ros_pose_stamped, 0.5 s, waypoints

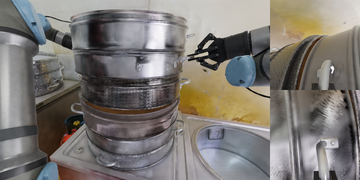R 573 -95 491, 38 86 -35, -21 -29 -93, 11. L 784 481 460, 42 -80 -43, -7 -50 86, 12. Camera 9 -24 581, 88 25 -40, 27 -96 0
right_pose: {position: {x: 0.5727, y: -0.0952, z: 0.4907}, orientation: {x: -0.798, y: 0.198, z: -0.096, w: 0.561}}
right_gripper: {position: 0.0113}
left_pose: {position: {x: 0.7839, y: 0.4812, z: 0.4604}, orientation: {x: 0.841, y: 0.077, z: 0.203, w: 0.495}}
left_gripper: {position: 0.0124}

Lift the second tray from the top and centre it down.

right_pose: {position: {x: 0.5771, y: -0.0960, z: 0.4947}, orientation: {x: -0.796, y: 0.191, z: -0.104, w: 0.565}}
right_gripper: {position: 0.0000}
left_pose: {position: {x: 0.7883, y: 0.4804, z: 0.4604}, orientation: {x: 0.840, y: 0.075, z: 0.208, w: 0.496}}
left_gripper: {position: 0.0000}
